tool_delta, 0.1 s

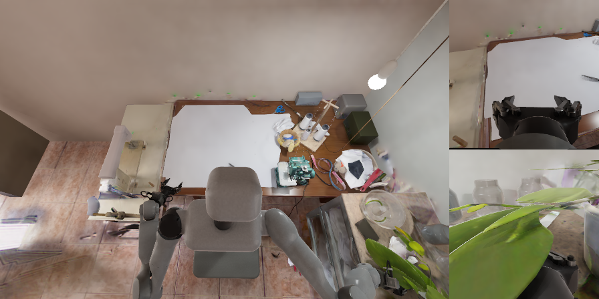R 915 1235 -148, 90 40 -19, -21 0 -98, 0. L -347 1226 426, 25 57 79, 96 -2 -29, 89. Camera 1427, -2 88 47, 100 2 0

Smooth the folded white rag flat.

R496492496506499497500
